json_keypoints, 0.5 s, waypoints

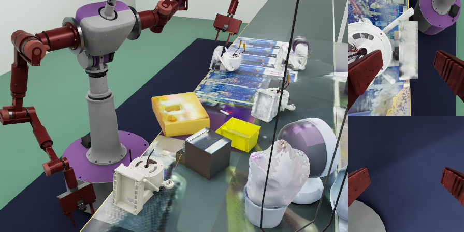R 442 -410 -381, 32 -1 -95, -1 -100 1, 92. L 223 791 176, -1 -41 -91, -90 -40 18, 64. Base. Camera 1585 -884 849, -64 59 -50, 68 73 0
{"right": {"points": [403.3, -409.0, -267.6, 442.4, -354.1, -381.6, 441.5, -466.0, -380.8]}, "left": {"points": [223.2, 840.0, 285.4, 184.6, 774.4, 183.5, 260.5, 807.9, 168.2]}, "base": [0.0, 0.0, 0.000]}

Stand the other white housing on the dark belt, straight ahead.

{"right": {"points": [403.3, -408.9, -267.6, 442.4, -353.9, -381.6, 441.5, -465.9, -380.9]}, "left": {"points": [218.8, 820.9, 235.1, 182.4, 754.2, 133.1, 257.1, 790.3, 117.7]}}
